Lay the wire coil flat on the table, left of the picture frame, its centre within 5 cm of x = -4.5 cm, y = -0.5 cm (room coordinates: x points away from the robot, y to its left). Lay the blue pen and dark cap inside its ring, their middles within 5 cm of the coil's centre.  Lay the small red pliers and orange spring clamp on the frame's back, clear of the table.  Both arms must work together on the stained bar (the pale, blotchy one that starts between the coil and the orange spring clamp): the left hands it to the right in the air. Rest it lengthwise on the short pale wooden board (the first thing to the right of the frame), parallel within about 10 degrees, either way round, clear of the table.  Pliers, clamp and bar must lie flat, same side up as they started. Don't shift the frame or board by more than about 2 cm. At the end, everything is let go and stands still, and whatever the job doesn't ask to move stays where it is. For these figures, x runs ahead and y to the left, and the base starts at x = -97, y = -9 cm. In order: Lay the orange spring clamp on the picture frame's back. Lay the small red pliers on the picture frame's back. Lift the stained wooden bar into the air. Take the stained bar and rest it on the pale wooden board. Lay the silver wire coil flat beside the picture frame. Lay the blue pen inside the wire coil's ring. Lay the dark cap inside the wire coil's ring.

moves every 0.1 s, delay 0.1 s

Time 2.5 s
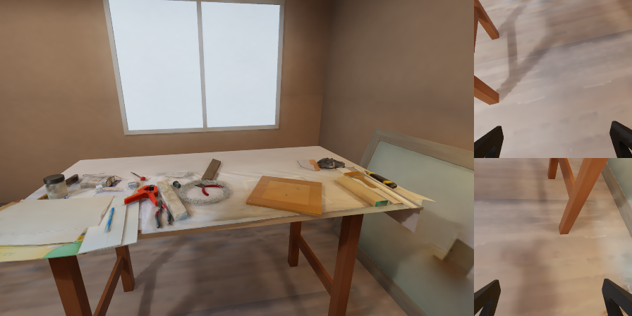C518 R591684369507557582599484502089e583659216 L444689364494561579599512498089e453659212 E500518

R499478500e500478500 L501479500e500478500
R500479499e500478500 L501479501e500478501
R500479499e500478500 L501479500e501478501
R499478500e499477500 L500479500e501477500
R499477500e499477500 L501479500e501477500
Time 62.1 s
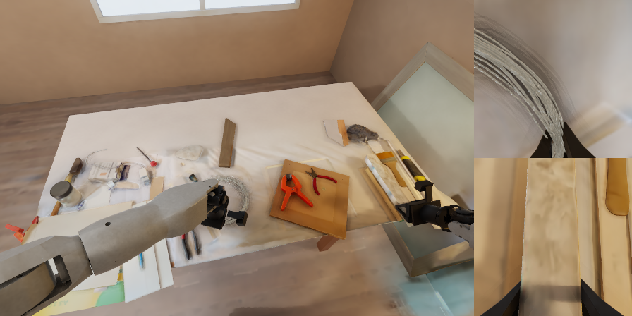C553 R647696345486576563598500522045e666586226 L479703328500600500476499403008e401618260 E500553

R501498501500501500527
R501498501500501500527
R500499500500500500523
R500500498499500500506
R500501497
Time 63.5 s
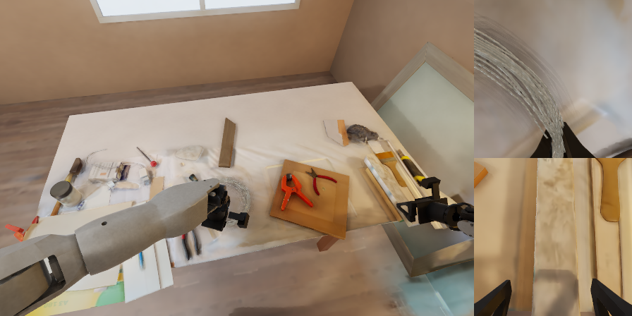C553 R646686342485576563597501523070e669579224 L480697325499600497475496403008e400616260 E500553

R462467497493486496500 L498482509
R446474505493483497500 L498496504e501503496
R437475507492483500500 Le502505494
R463484507496491500500 L501502495
R487491507e498506501 L501498498
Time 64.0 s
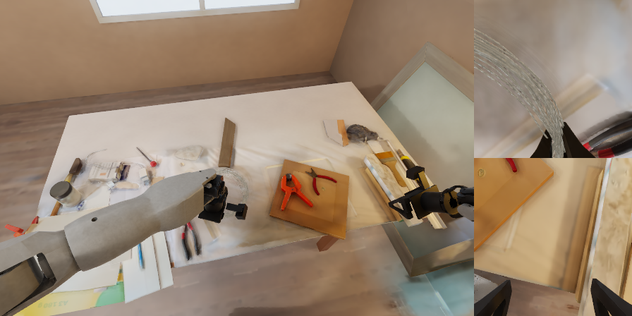C553 R626673339476585548590500544070e671572225 L479691328499600499477499403008e398614261 E500553

R500498502 L500495502
R503505494 L500495504
R501507493 L500497502
R501502497
R501498501
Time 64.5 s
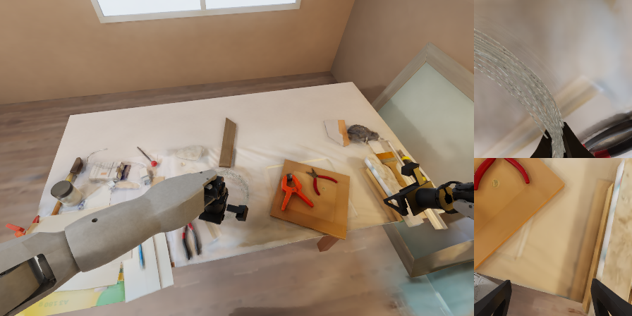C553 R624672340475584548589501545070e670574225 L479691327499600499476498403008e398614260 E500553

R501497502
hold
hold
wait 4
L509499492
L518499484
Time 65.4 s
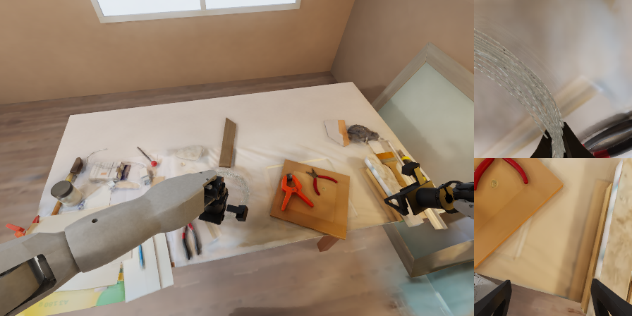C553 R624672341476584548589500545070e670574225 L479691327499600499476499403008e398615260 E500553

L534500471
L544501463
L540516463e522524489
L532527471e523527483
L515532482
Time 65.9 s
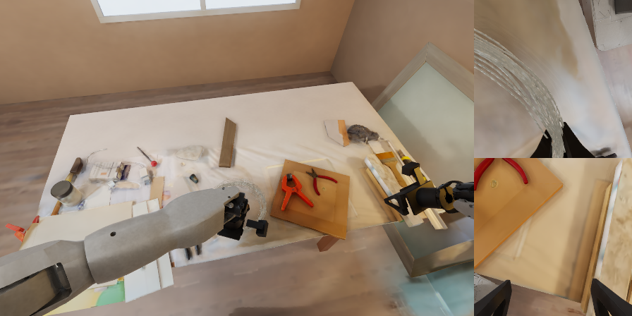C553 R624672341476584548589500545070e670574225 L495693315500600500476500403008e404620259 E500553

L505527491
L498516501
L499510504e506508491
L500504501e505507491
L503503496
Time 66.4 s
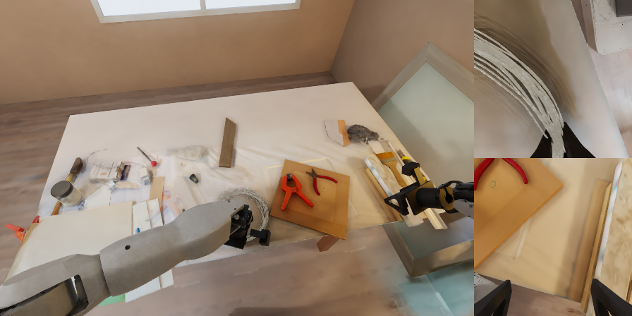C553 R624672341476584548589500545070e670574225 L497702314499600500477500403008e409627254 E500553

L502503493
L501501497
L500500498
hold
R493499501500499500477 L500500499500500500528
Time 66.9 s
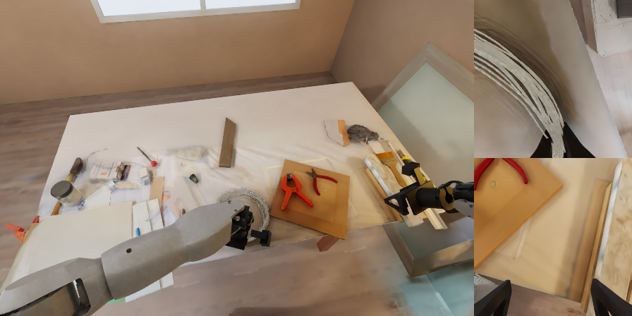C553 R624672341476584548589500545070e670574225 L497703313499600500477500403008e410628253 E500553

R486499503500499500477 L500500499500500500528
R475498506500499500488 L500499500500500500521
R466498508
R449496513501498502500 L500485500e500502494
R438495516501497501500 L500472500e497499496
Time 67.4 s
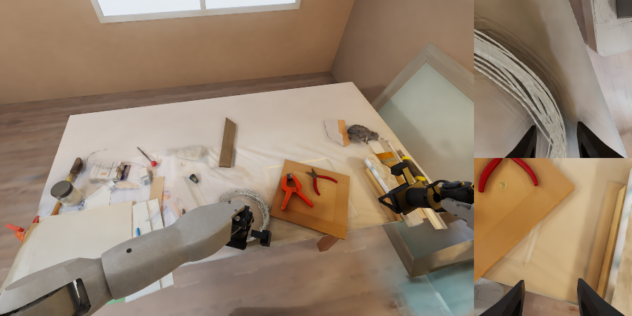C553 R616673342477585547589499545046e668579228 L497703313499600500476499403034e409627253 E500553

R428496517501497502500 L492458498500503499493
R425496518501497502500 L481450499500506500493
R426496517500497502500 L453464502501513501500
R427495518500497502500 L435481504502518501500
R426495518501496502500 L423493500501520502500
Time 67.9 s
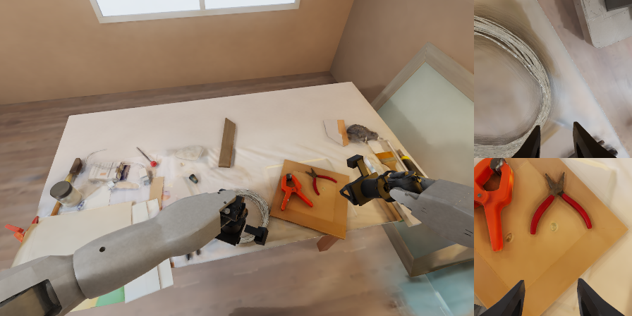C553 R585674349476586546587499548046e657597238 L490684312501600500462500407027e400621252 E500553

R425496517501496502500 L420496494500521502500e445460472
R426496517500497502500 L423496492499522501500e448458471
R453496512 L445496495500515501500e464469479
R452495512e477508529 L443495496500515501500e466467479
R472497508e490495525 L461496497500509501500
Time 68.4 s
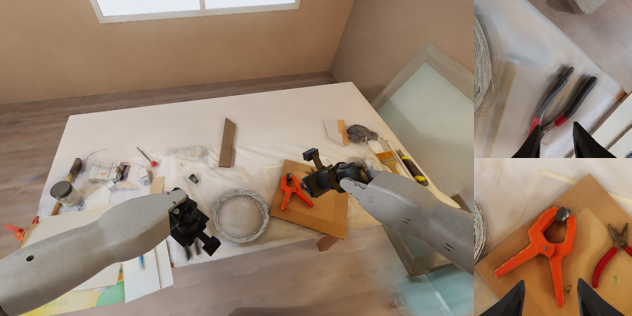C553 R555674354472585544585501553046e641613250 L461683309500600499435500424027e380606242 E500553

R459493515501498500500e479501531 L456496496500511501500
R444489522502498500500 L447495496500517500500
R455490516 L457495497500511501500
R447494509500497503500 L445495498500510503500
R442499510499497501500e466502535 L443495497500518501500
